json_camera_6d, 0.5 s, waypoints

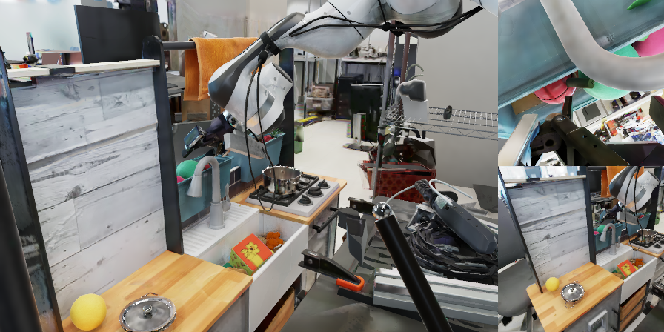R -150 -24 1095, -67 57 48, -65 -14 -74, 78. Camera 638, 0 -95 -32
{"arm": {"position": [-0.150, -0.024, 1.095], "rotation": [0.357, 0.808, -0.469, -0.652, -0.144, -0.744], "gripper": 0.078}}

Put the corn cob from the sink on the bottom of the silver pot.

{"arm": {"position": [-0.048, -0.046, 1.126], "rotation": [0.382, 0.777, -0.500, -0.690, -0.120, -0.714], "gripper": 0.078}}
